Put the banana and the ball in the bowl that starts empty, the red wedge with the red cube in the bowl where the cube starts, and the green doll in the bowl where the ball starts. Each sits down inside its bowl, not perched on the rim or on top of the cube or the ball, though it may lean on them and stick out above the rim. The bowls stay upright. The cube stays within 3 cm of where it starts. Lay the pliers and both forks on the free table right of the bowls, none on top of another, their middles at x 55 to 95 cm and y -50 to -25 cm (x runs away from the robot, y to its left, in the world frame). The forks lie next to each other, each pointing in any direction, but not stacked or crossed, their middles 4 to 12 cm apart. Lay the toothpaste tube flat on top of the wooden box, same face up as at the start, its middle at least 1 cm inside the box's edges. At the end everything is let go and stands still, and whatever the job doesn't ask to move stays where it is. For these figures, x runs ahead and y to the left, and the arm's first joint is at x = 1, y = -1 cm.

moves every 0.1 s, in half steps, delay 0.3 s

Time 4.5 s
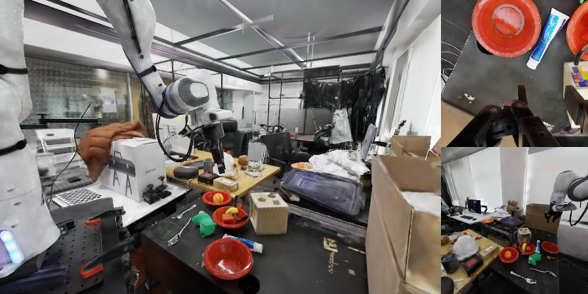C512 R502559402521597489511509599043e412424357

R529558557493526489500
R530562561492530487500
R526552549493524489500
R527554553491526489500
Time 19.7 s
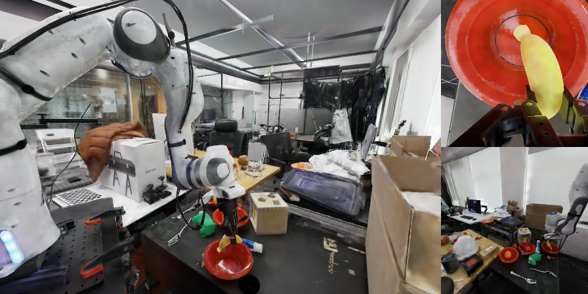C512 R513620388517597481531513594027e446463376

R496498497
R496498497
R494500497
R494500499
R496500498
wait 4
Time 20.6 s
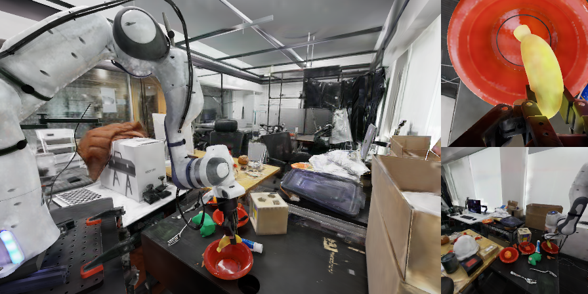C512 R513620388516597481531513594027e446463376

R502516500500500504490
R504534498499500508490
R503548496499500512490
R504558498500500514490
R510554501501500512490
R515552504501500508490
R515548508
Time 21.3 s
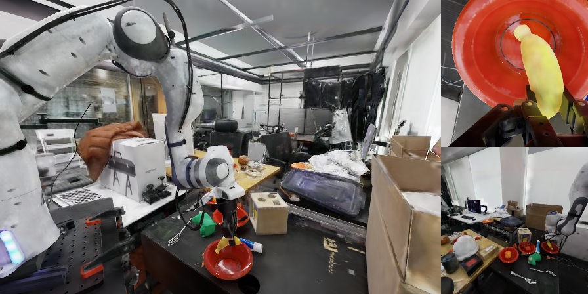C512 R511621386514597480531515594027e447463376

R513540510
R511538511
R513536510
R513534508
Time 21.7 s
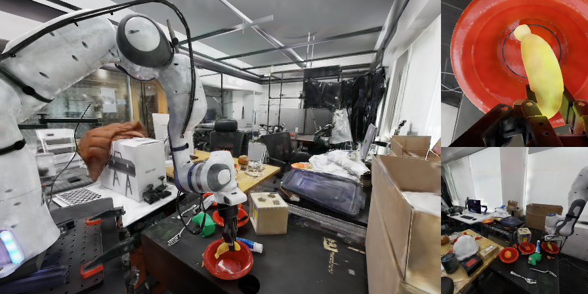C512 R511626385511597480530516594027e449467374

R513532508
R507530507
R501530506
R503526506
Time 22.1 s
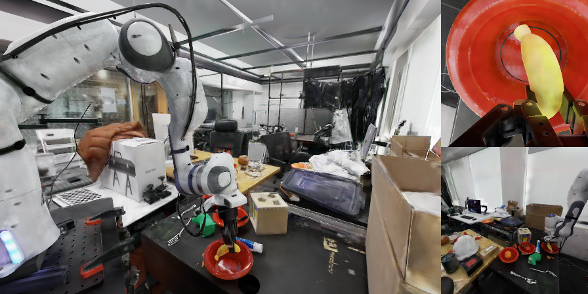C512 R511628386510597479530517594027e450468375

R505524507
R505522507
R507522509
R507520509
